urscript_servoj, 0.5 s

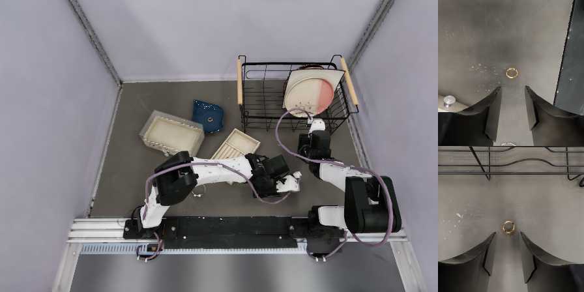R joints 1 75 22 16 4 2, 319 -309 49, 79 -6 -61, -7 -100 1, 37. L joints -72 118 88 -39 7 20, 130 -120 49, -2 -38 -93, -100 6 0, 37. Camera -160 18 946, 48 3 -88, 0 -100 -3
servoj([0.0125, 1.3032, 0.3916, 0.2708, 0.0721, 0.0413]) # right
rq_move(150) # right
servoj([-1.2647, 2.0673, 1.5431, -0.6843, 0.1193, 0.3460]) # left
rq_move(148) # left

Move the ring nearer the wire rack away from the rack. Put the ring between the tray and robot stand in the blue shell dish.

servoj([0.0123, 1.4255, 0.3081, 0.5420, 0.0680, 0.0324]) # right
rq_move(147) # right
servoj([-1.2596, 2.1044, 1.5557, -0.6867, 0.1765, 0.5103]) # left
rq_move(146) # left
